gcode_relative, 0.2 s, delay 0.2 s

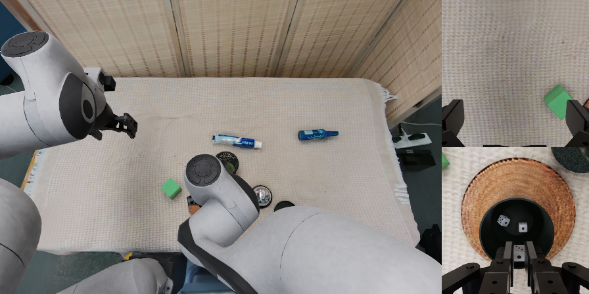R 255 55 112, -2 2 -100, 30 -95 -2, 10. L 393 317 278, -1 0 -100, 10 -99 0, 85. Camera 133 3 876, 37 3 -93, 6 -100 -1

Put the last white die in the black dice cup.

T1 G91 G1 X-0.1 Y-0.5 Z-0.1 A0.0 B0.1 C-0.1 S0.2
T2 G91 G1 X0.0 Y0.0 Z0.0 A0.0 B0.0 C0.0 S85.0
